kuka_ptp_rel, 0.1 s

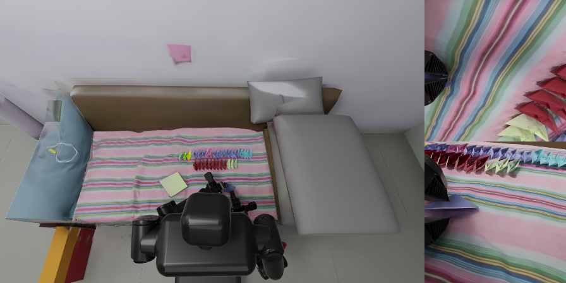R joints 24 -15 23 -86 -96 -11 0, 315 -173 31, 79 15 -60, -57 -19 -80, 20. L joints -22 2 -62 -56 101 4 31, 374 -132 18, 34 -44 -83, 39 -73 55, 3. Camera -15 -11 1489, 46 -1 -89, -1 -100 1

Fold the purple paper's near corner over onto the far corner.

R: GRIP(20.5)
L: PTP_REL {A1 -0.06, A2 -0.06, A3 -0.01, A4 0.09, A5 0.03, A6 0.03, A7 -0.01}
L: GRIP(3.1)
